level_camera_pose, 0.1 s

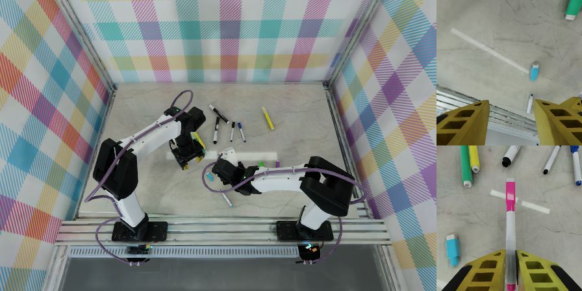R 29 891 407, -18 74 65, 95 -5 32, 8. L -112 832 401, 10 98 -17, 83 1 56, 42. Camera 952, -1 87 50, 100 1 0
R507723352482574565595495532008 L472708350510598483583501556042

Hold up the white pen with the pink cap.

R505720341471572563590498543000 L474709349510598483583501556043
